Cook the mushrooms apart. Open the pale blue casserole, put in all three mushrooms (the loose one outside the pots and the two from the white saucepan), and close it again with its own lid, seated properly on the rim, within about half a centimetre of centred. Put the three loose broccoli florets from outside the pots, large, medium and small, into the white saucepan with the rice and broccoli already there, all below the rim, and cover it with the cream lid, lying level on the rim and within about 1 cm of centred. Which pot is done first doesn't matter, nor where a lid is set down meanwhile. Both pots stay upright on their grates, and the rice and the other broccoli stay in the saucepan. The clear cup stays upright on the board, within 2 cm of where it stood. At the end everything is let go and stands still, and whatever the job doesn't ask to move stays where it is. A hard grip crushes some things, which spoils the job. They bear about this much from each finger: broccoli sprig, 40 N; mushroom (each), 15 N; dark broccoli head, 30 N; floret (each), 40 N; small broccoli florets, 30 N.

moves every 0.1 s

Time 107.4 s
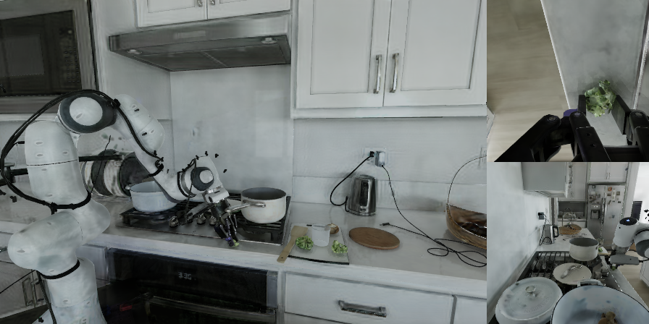C509 R492617478535592483538502592029e393493424

R499500500500499500515
R499500500500499500513
hold
hold
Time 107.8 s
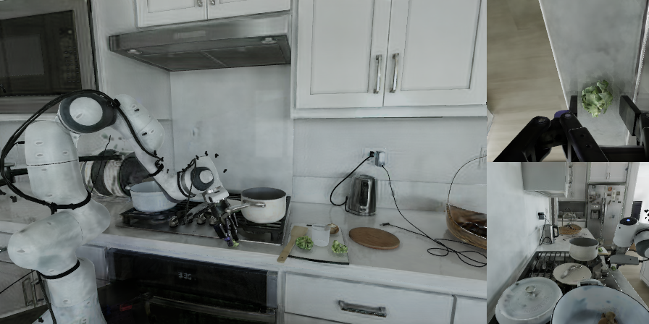C509 R492616478535592484538502592044e393493424

hold
hold
hold
hold
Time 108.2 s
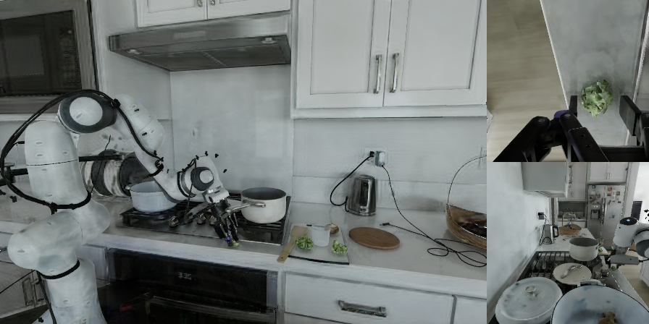C509 R492616478536592484537502593045e393493424

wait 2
R499500498
R498499497
R498499497
R498498496
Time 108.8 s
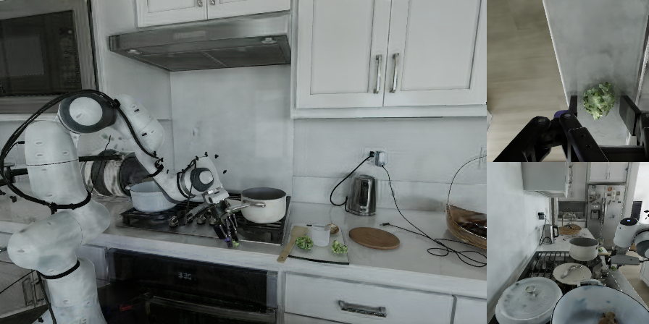C509 R491617478535592484537502593045e393493424

R498497495
R498497495
R498497495
R499497496
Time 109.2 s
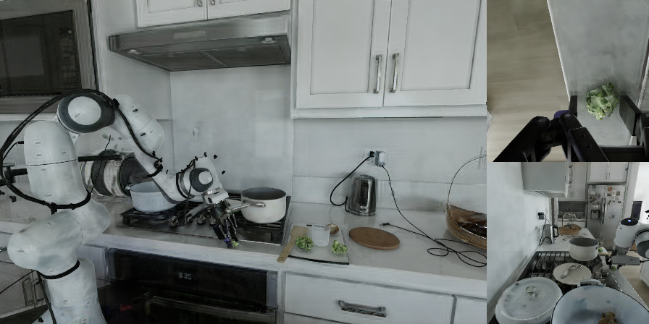C509 R491617477535592484537502593045e392493424

R499497497
R500497497
R500497498
R500497498
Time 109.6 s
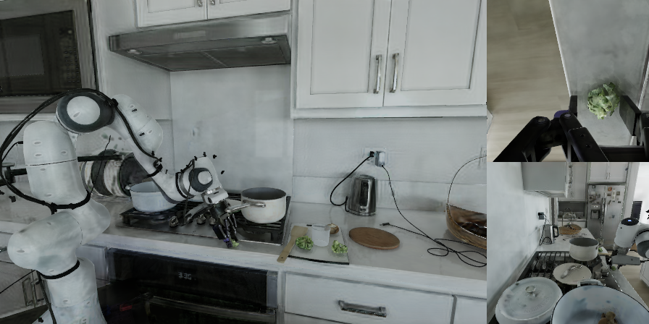C509 R491617477535592484537502593045e391493425

R500498498
hold
hold
hold
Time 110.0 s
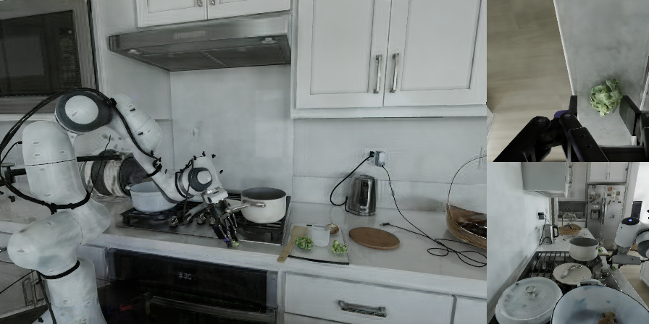C509 R491616476536592484538502593045e390493425

hold
R499500502
R499500502
R499500502
hold
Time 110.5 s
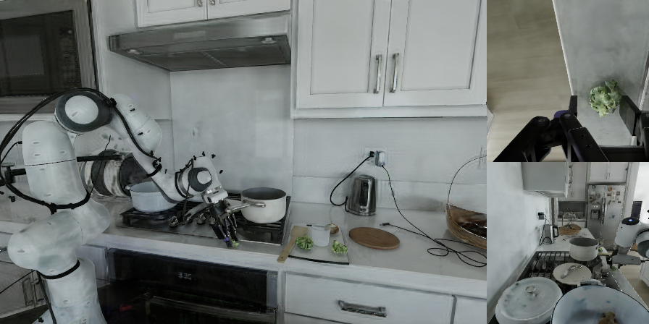C509 R491616476536592484537502593045e390493425

hold
hold
hold
hold
R500501500500501500485
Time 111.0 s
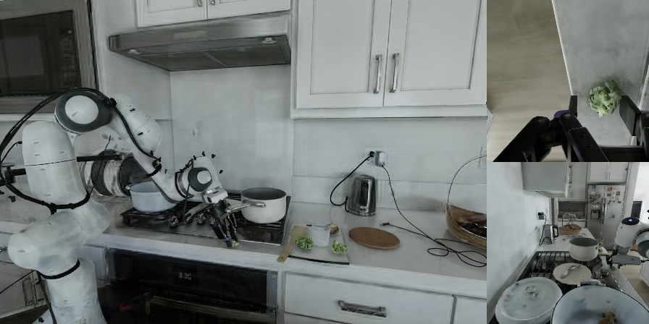C509 R491616477536592484537502593043e390493425

R500501500500501500485
R500501500500501500488
hold
hold
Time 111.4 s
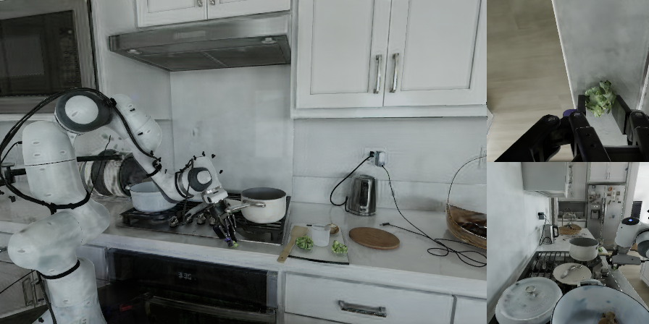C509 R491616477536592484537502593030e390493425

hold
hold
hold
hold
hold
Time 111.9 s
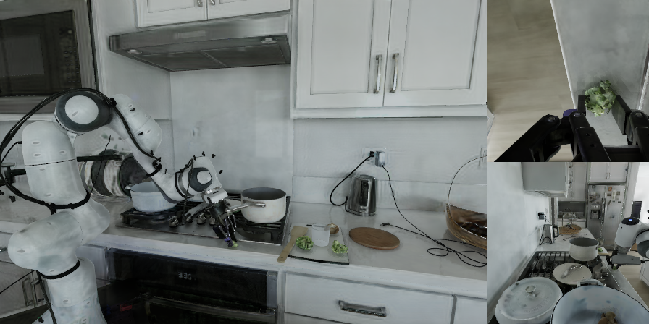C509 R491616477536592484538501592030e390493425

hold
hold
hold
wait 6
R501499500500499500505
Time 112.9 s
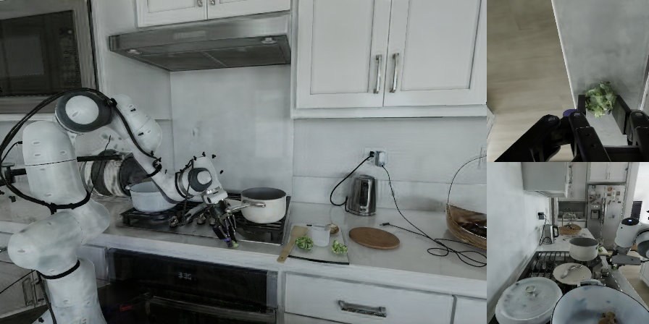C509 R491617476535592484538502592030e391493425

R502500500500499500505
hold
hold
R502500500500500500494
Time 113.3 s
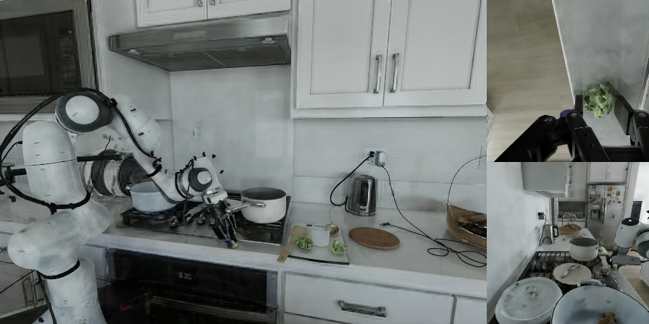C509 R491617476536592484538502593034e391493425

R502500500500500500494
R502500500500500500495
hold
hold
hold
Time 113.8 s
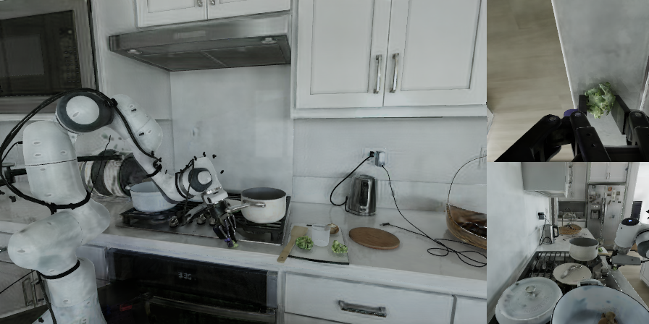C509 R491617477536592484537502593028e391493425

hold
hold
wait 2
R494500502
R488500505
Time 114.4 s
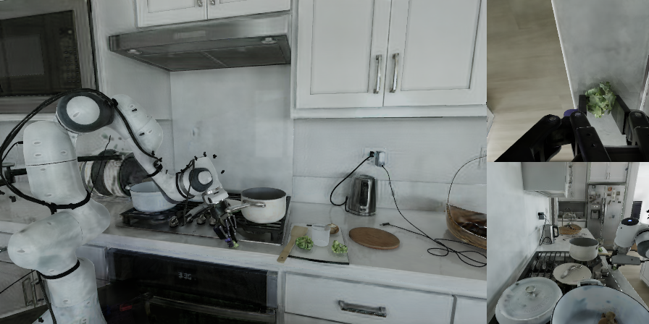C509 R491617476536592484538502593028e391493425

R483500507
R478500508
R474499507
R472499505
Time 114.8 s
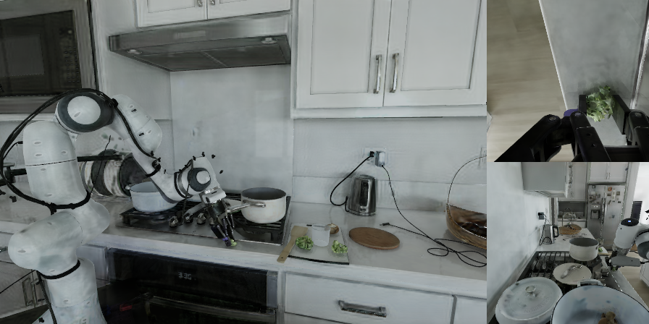C509 R488617480535592485537502593028e390493425

R471498504
R471498503
R471498502
R471498501
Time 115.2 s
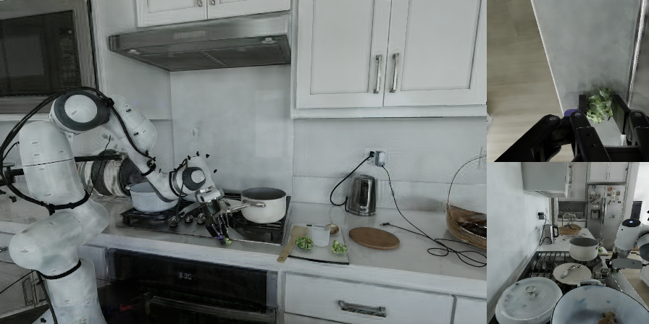C509 R482617482535592485537502593028e386493426

R472498500
R474498500
R477498499
R482498497
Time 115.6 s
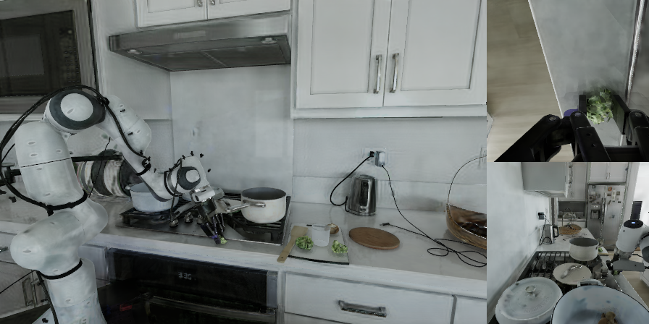C509 R478617484535592484536502593028e382493427

R484498497
R484498497
R483498498
R482498499
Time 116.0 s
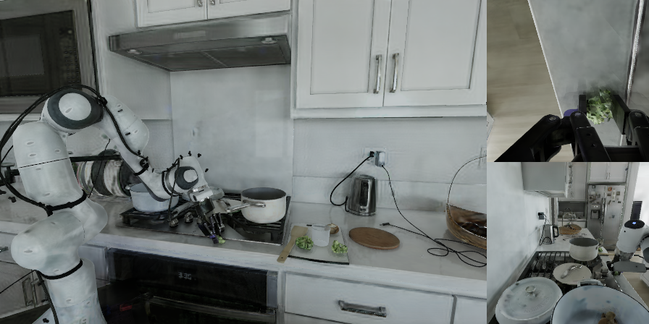C509 R475617485535592484537502593028e380493427

R484498498
R487498497
R489498496
R490498495
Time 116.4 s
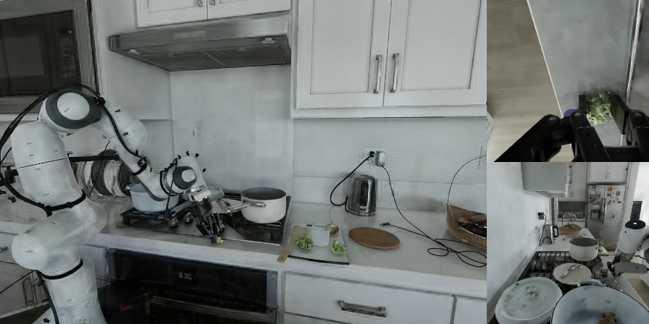C509 R473617485535592484537502593028e379493428

R492498496
R495498496
R498498498
hold
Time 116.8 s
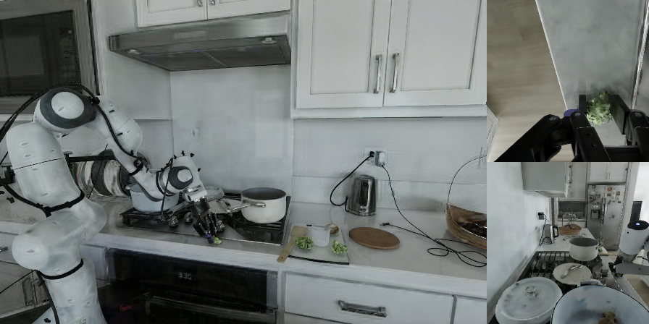C509 R471617484536592483539502592028e375493428

R502500501
R502501501
R502501501
R502501501
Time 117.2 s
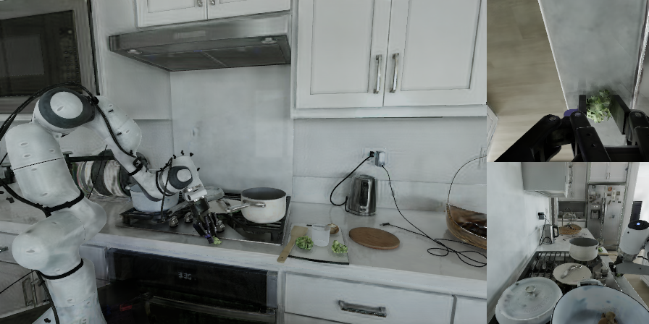C509 R471616483536592483538502592028e374493428

R502501502
R502501502
R501501502
R501501503
R501502503
R501502503
R501501503
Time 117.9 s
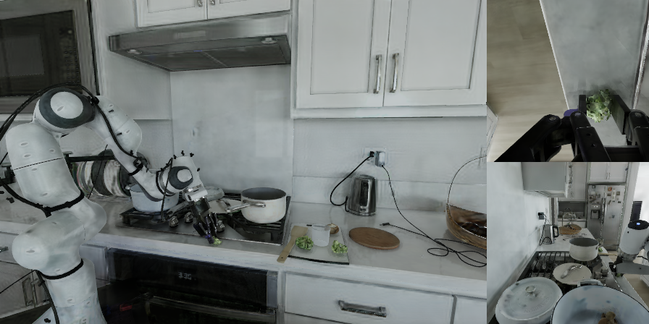C509 R472617483536592483538502593028e375493428

R501501503
R501500502
hold
hold
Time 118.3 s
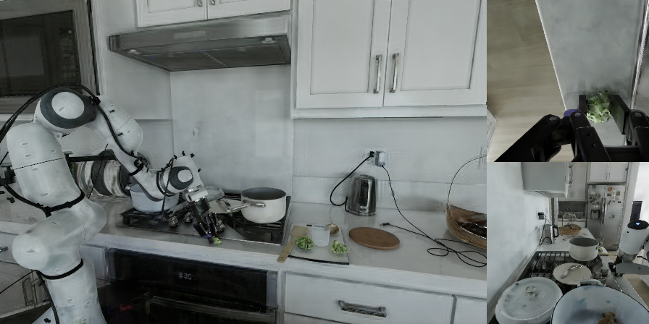C509 R472617484535592484538502593028e375493428

hold
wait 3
R501500499500500500512
R501500499500500500512
R501500499500500500510
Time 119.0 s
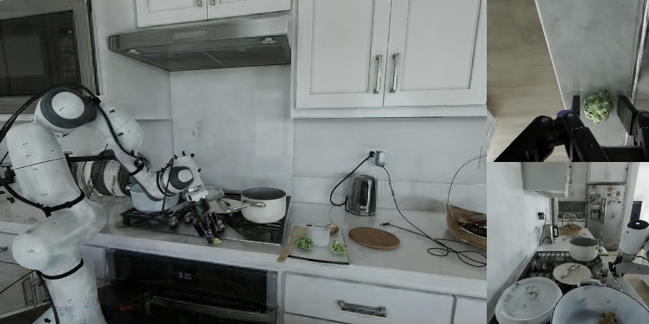C509 R472617484535592484538502593040e375493428

hold
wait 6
R500490500
R500481500
R500480500499493502518
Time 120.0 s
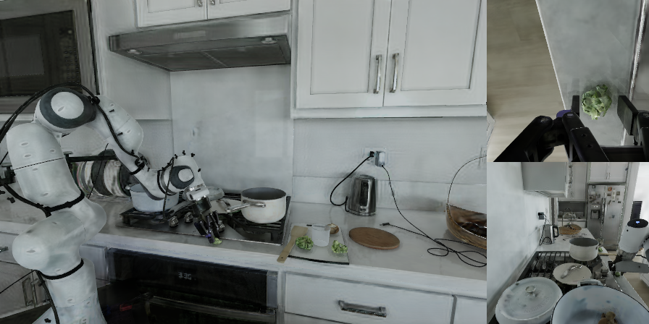C509 R473615484535592485536501593042e375493427

R498482499497487503518
R495487497495481504515
R493491497495478505505
R492493497495476506500
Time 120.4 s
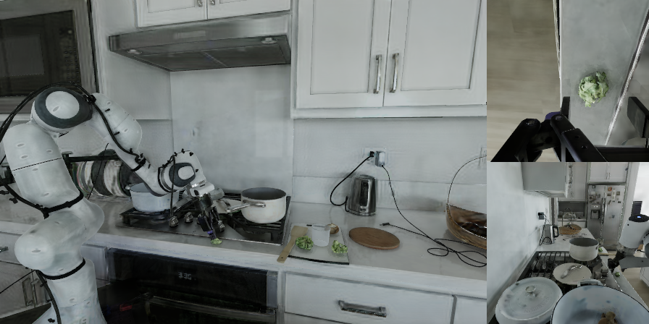C509 R474612484533594488517506598059e375493425

R492495497495475506500
R491496498496475506500
R491498498496475507500
R491499499496475507500
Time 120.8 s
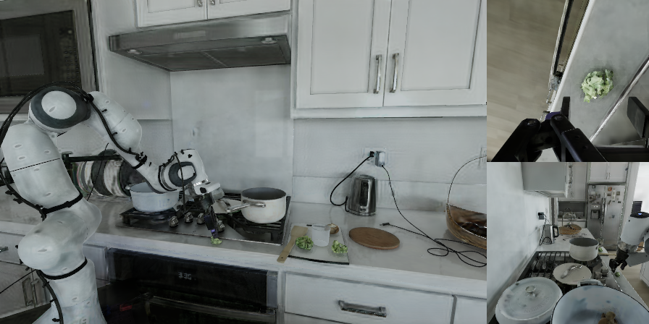C509 R475611484530595492490511599059e375492423

R491499500496474507500
R490500501496474508500
R490501501496474508500
R490501501496474509500
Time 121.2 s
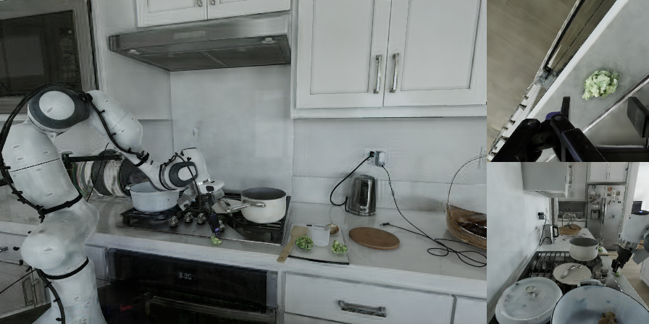C509 R475610483526596496463514592059e376492421

R490501501496475509500
R491500502495475509500
R491499503495475509500
R492498505495474510500
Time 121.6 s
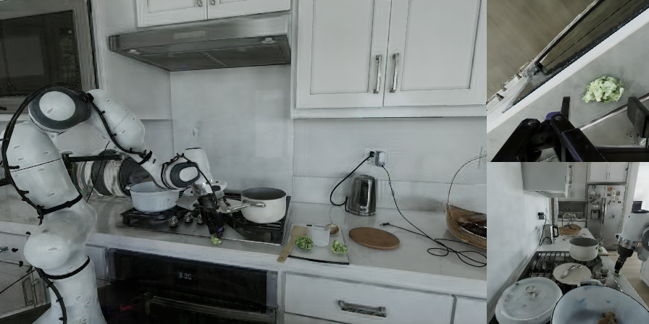C509 R474611482521598497439516578059e378492419

R492498505496474510500
R493498505496474510500
R493498505496474510500
R492498505495474510500
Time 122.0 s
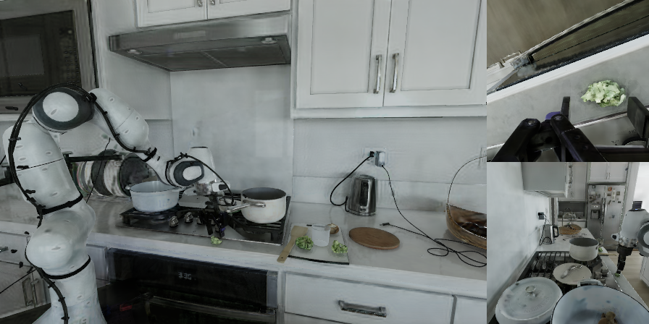C509 R475611481515599497419514557059e381492419

R492497506496475510500
R492497507497483508500
R492497507499490506500
R492498507499496504500
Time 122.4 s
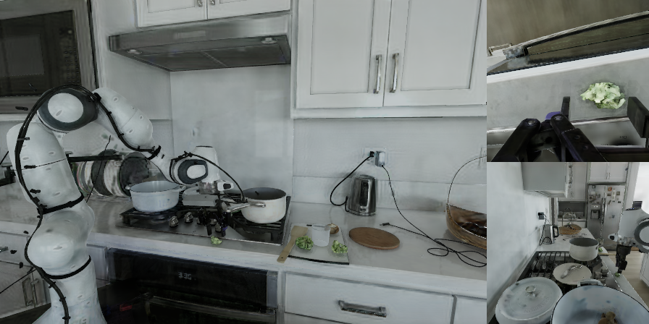C509 R475611482511599496410512542059e384492419

R491498506500498504500
R491497505500499503500
R491497505500500503500
R493496504
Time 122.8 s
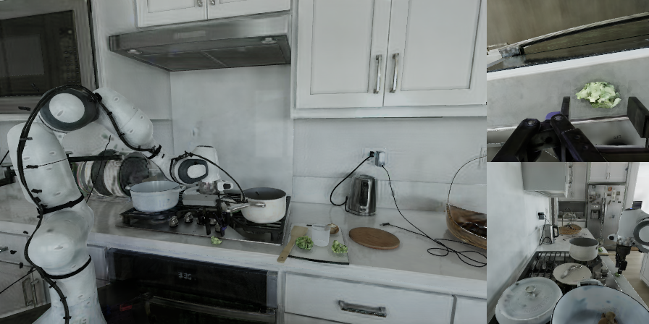C509 R474611483509600496409510540059e384492419

R495497503
R498498501
hold
hold
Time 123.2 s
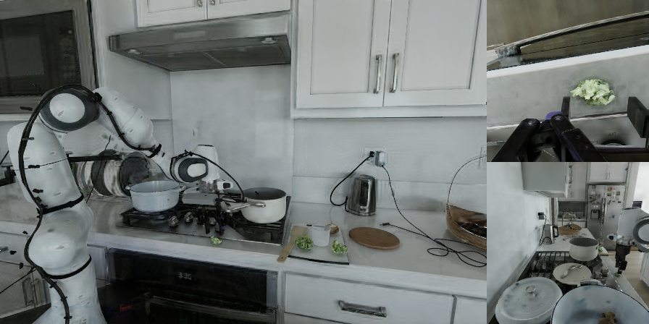C509 R473610483508600496409509541059e384492419

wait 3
R501505499500500501500
R503509498501499503500
R504510498
R504512499
R504513500
